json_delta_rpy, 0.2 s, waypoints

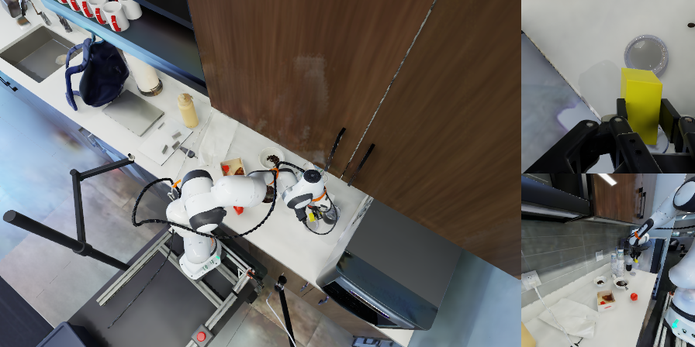R 469 -287 214, 4 -20 -98, 46 87 -16, 30. Camera -59 -449 1602, 32 32 -89, 71 -70 0

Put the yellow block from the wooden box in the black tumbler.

{"arm": {"position": {"x": 64.2, "y": -23.8, "z": -38.7}, "rotation": {"roll": 1.9, "pitch": -2.1, "yaw": -6.6}, "grip": 0.01}}
